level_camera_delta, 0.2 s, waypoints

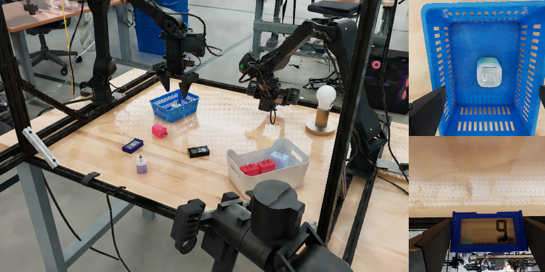R 259 600 1286, 35 72 60, -87 1 49, 61. L -100 560 1268, 1 100 1, 72 0 -69, 79. Camera 647, 0 50 86, 100 0 0

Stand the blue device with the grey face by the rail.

R500500500500500500486 L500500500500500500501
